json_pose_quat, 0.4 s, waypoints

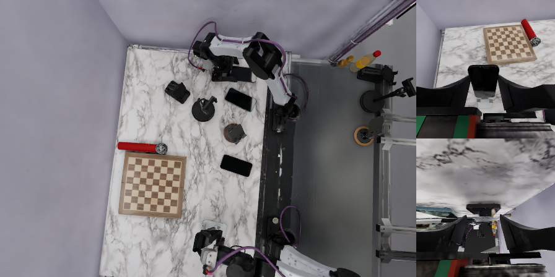R 236 -475 27, -40 2 -91, -4 -100 0, 86. L 334 274 191, 93 -10 -36, -11 -99 0, 71. Camera 333 -54 1054, 1 -8 -100, -100 -8 0
{"right": {"position": [0.236, -0.475, 0.027], "rotation": [0.006, -0.978, 0.021, 0.207], "gripper": 0.086}, "left": {"position": [0.334, 0.274, 0.191], "rotation": [0.030, 0.825, -0.045, 0.563], "gripper": 0.071}}

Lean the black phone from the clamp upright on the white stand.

{"right": {"position": [0.240, -0.478, 0.013], "rotation": [-0.006, -0.979, 0.020, 0.203], "gripper": 0.087}, "left": {"position": [0.327, 0.276, 0.163], "rotation": [0.027, 0.833, -0.053, 0.550], "gripper": 0.029}}
